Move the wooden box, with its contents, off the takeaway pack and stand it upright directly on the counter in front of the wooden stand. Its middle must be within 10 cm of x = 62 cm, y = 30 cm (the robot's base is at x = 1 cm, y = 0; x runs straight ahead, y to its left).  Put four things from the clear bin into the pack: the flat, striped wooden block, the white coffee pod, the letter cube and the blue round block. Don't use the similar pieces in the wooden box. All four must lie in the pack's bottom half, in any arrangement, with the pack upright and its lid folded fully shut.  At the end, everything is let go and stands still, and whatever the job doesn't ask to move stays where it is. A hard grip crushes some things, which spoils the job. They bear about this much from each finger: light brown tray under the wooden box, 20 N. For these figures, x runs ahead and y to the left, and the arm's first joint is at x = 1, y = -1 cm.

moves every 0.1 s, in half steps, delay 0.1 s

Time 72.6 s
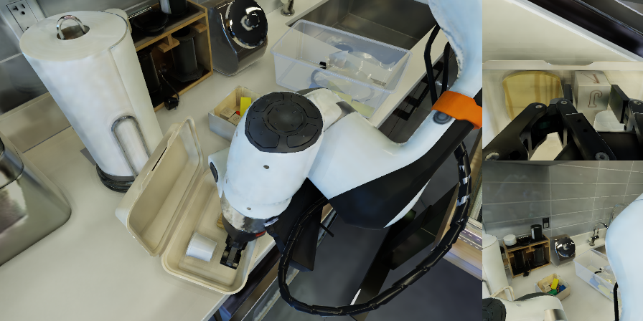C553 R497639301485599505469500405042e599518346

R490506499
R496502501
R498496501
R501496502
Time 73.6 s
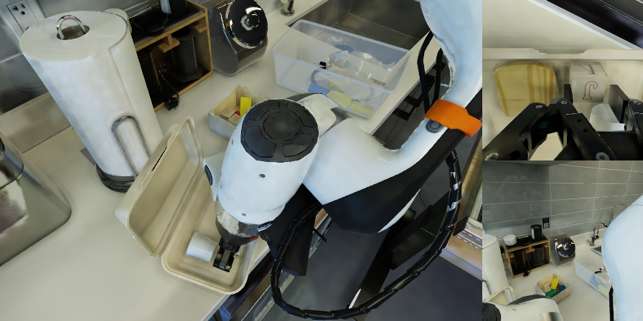C553 R493638300482598506469500405042e599519345

R562366529500492494460
R586364555500484492460
R607400603500468492460
R621434640500456492470
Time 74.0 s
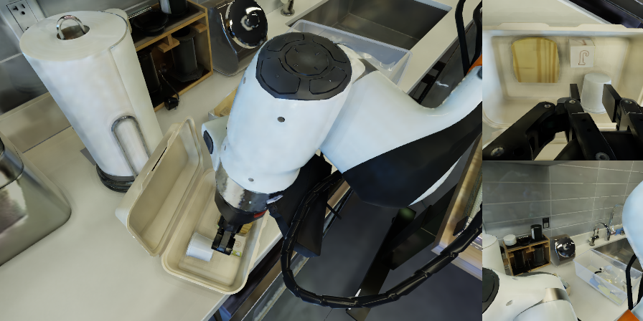C553 R495621303479598505472499404025e606509348

R631464662500446492480
R633480664499442496490
R634484661499440498500
R632482654498438499500
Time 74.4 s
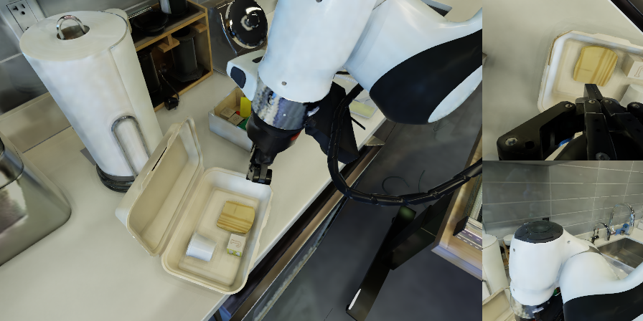C553 R506614326480598501495499400000e619497358

R631478649500436500500
R627476650502436501500
R623476649501436502500
R619476648501436502500
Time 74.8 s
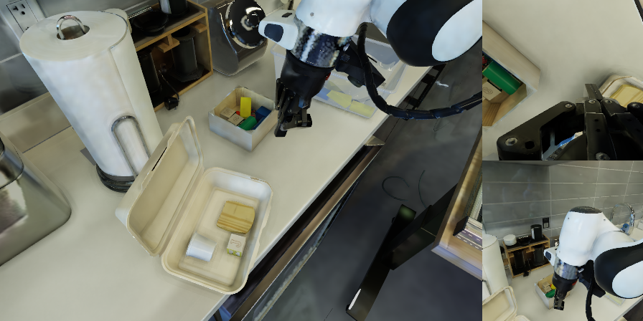C553 R520612350481598493524498403000e632489364

R615478647503434503500
R613480646503434503500
R614480644503436503500
R613480640502436501500
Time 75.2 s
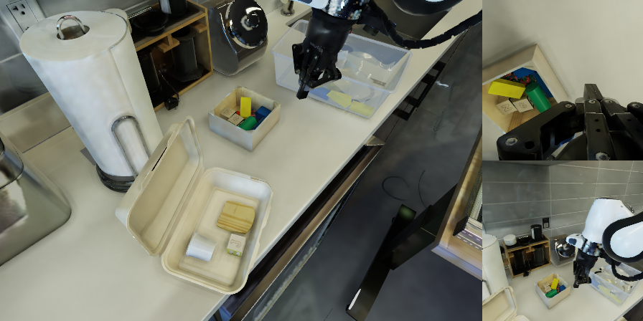C553 R533609375482598488551499414000e643484364

R610478637502436501500
R607478638500436500500
R598492627498444501500
R586504617496452501500
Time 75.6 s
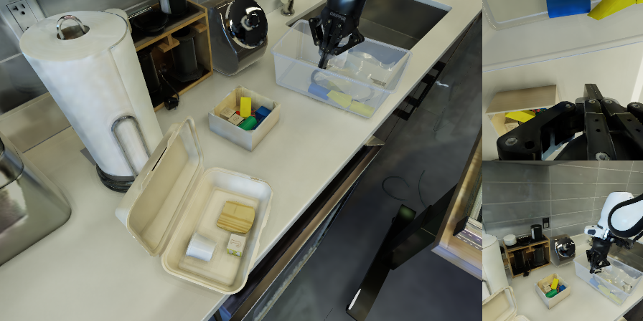C553 R548608399485598485574501433000e649482364

R563520583493466502500
R542530556493478502500
R520526523494484500500
R507518504494488500500
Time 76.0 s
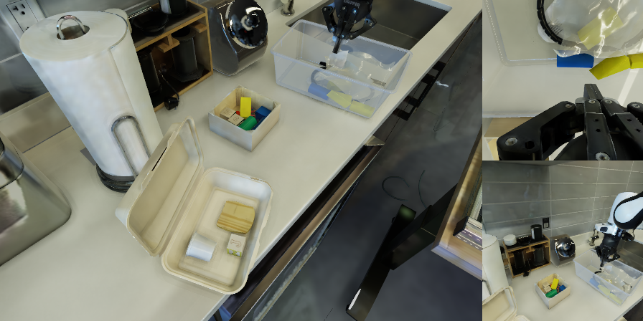C553 R558610414487598483582501443000e650483368

R499506498496490501500
R499500498498492501500
R499498498498492501500
R501500498498492501500
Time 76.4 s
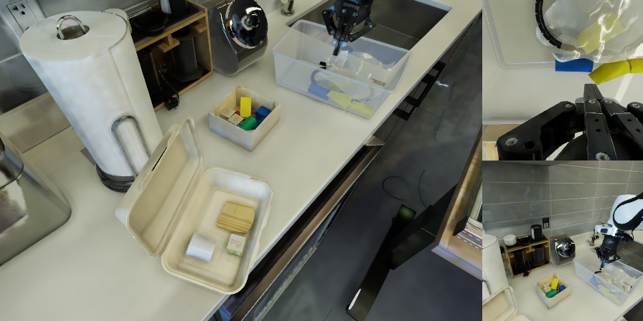C553 R559612414487598482583500444000e650483370

R501500496498494499500
hold
hold
hold
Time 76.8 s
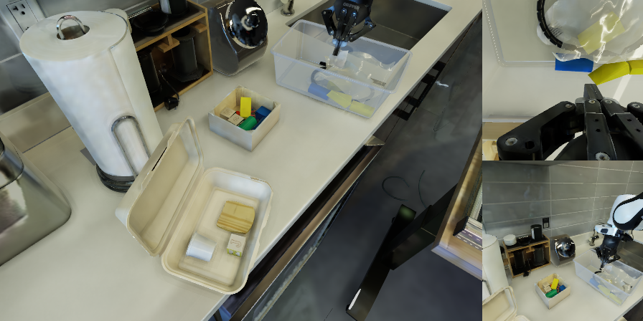C553 R559612414488598482584500446000e649483370

hold
hold
hold
hold
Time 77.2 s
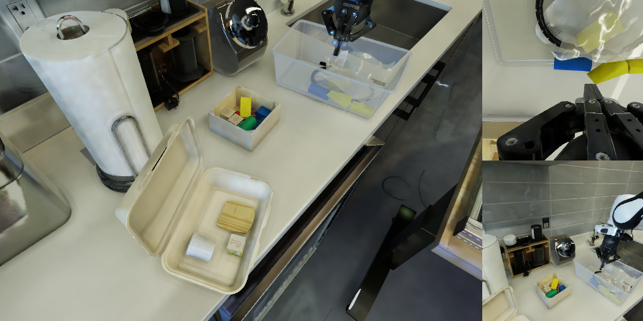C553 R559612414488597481585500447000e649483370

R497520495
R493542489
R489574480
R482600476
R481610473
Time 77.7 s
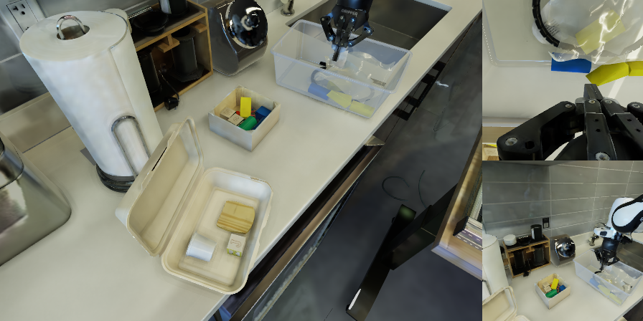C553 R558616412489597480586499449000e648485374

R483610474
R488594484503504503500
R495578494504506501500
R502566501504506501500
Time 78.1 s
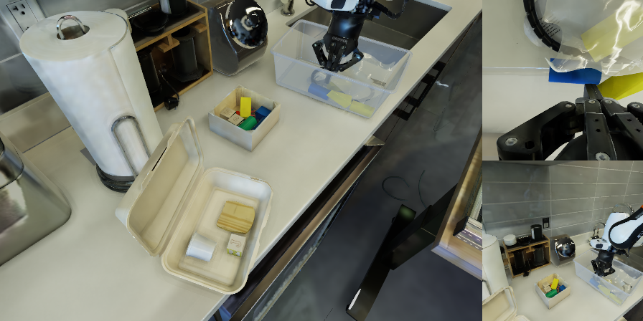C553 R556630409489597478586499449000e644490383

R506558502506506502500
R503540503506506502500
R504534501506506500500
R497534503504506499500
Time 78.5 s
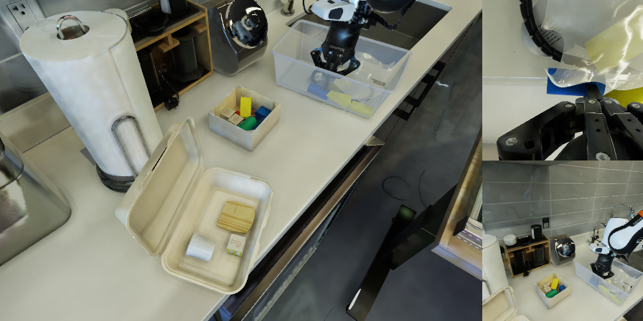C553 R556635409488597478586499449000e642492387

R489532507504506499500
R481532513504506499500
R474532517504506501500
R470532518502506501500
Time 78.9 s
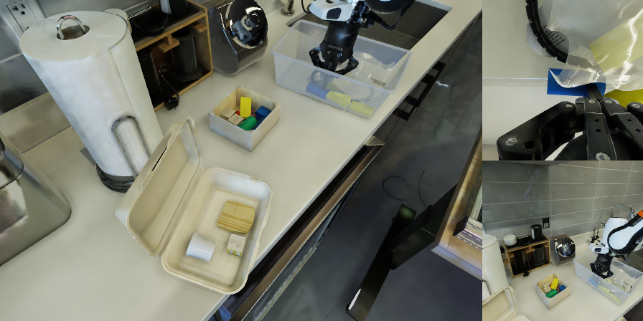C553 R555635410488597480586500450000e641493387

R468532518502506501500
R468532518501506498500
R468532516501506498500
R471532514499506496500
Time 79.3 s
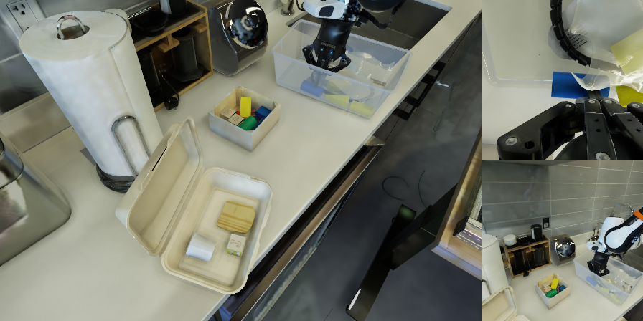C553 R550635413487597480586501449000e639495389

R473532513499506496500
R481516509499504496500
R489500503
R496488499501504496500
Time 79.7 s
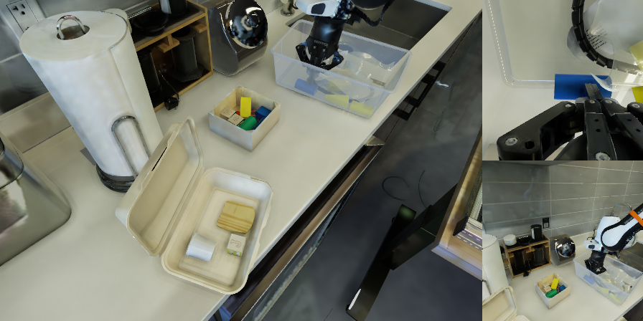C553 R547635416487597480586501449000e638497391

R499474498
R496472499501512496540
R494472500501520496540
R497476497501520496540
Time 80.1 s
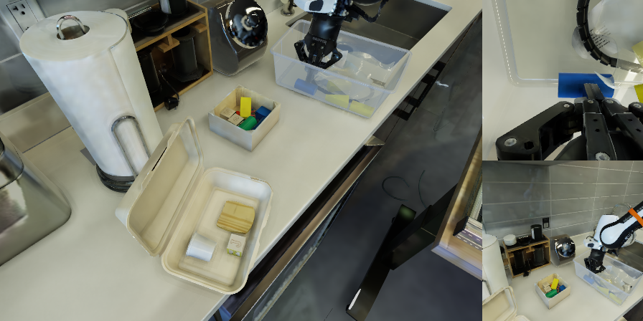C553 R546634417487597480585501448007e638497391

R498482493501516498540
R501488490501512498540
R501490488501508498540
R501490488501508498535
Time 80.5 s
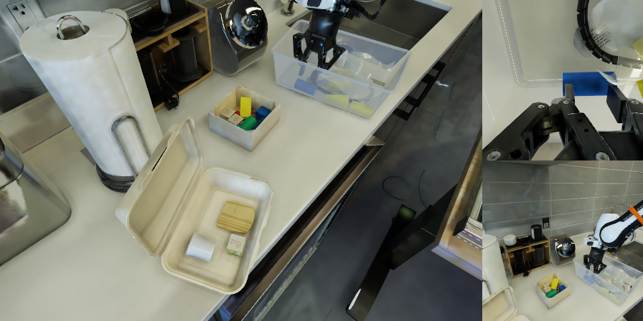C553 R545632418486597481583500444044e638496390

R501490488501508498526
R503490490502506499517
R506494493502504499508
R511498497
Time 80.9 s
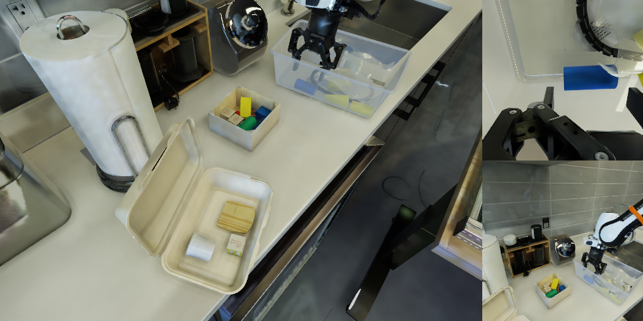C553 R544631416486597481581500442075e638496389

R510500501
R508502502
R503504503
hold
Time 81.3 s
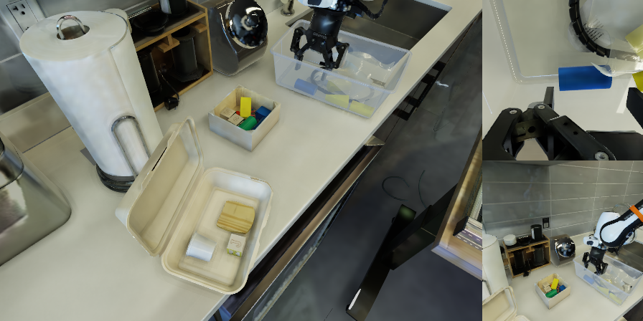C553 R546631416487597482581500441075e638495388

R496502499
R496502501
R496502501
R496502501
R496502501
R496502501
R496502501
R496502501
R496502499
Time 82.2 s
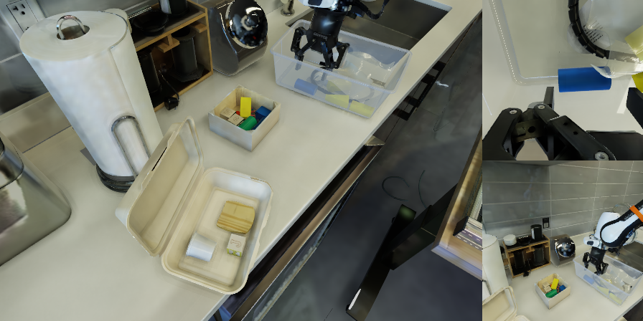C553 R546631416487597482581500441075e638495388

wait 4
R491518502500494500500
R484534504500488500500
R484544504500488500500
R487552509500490500500
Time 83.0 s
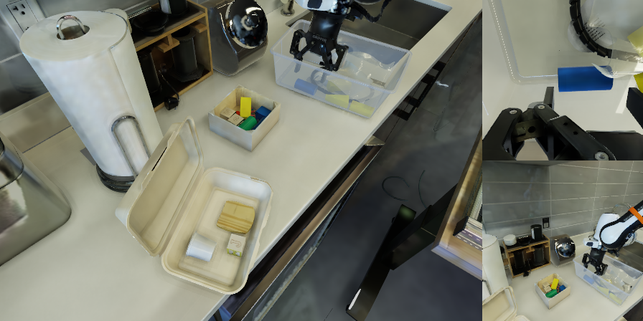C553 R545633415487597481582500442075e637496389

R495552511500492500500
R500550513502494499500
R502536515
R500520515
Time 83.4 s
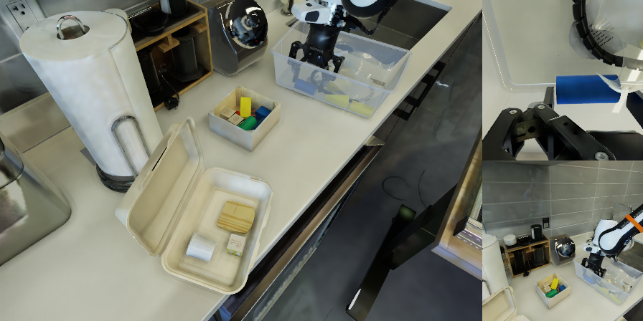C553 R545640414487597480583500444075e635499392

R498508514
R495500515
R497500516504496499460
R497500516502496499460
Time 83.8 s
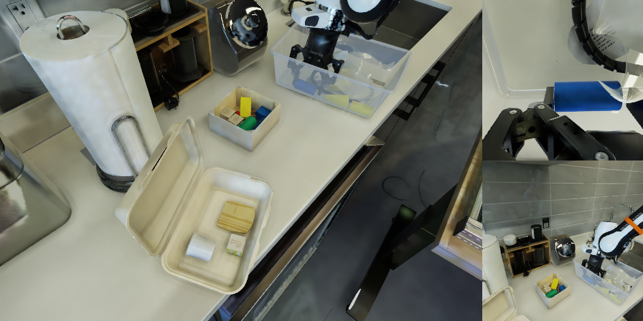C553 R545642414487597480583500445074e634500393

R498500514502498499460
R499502510501498498460
R501504504501498498460
R502502499499500498460
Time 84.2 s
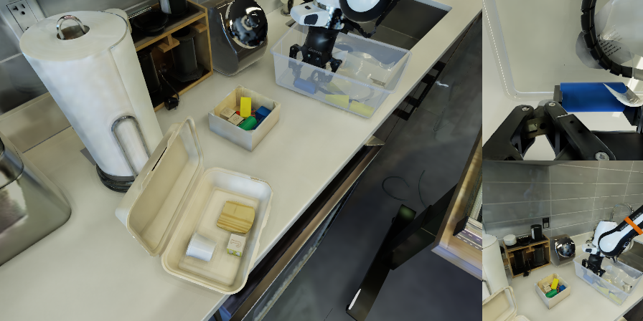C553 R544641416487597481584501446060e634501393

R503502497499500498460
R503502497
R503502497
R503502497
